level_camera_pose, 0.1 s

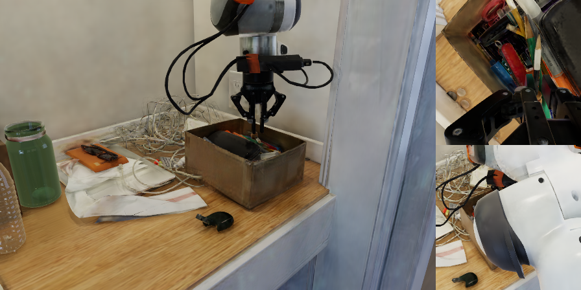R 98 307 836, 2 99 -15, -100 1 -5, 16. Camera 424, 0 39 92, 100 0 0
R525577459502599485400501495016

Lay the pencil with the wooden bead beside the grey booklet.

R524581460501599486400500494016
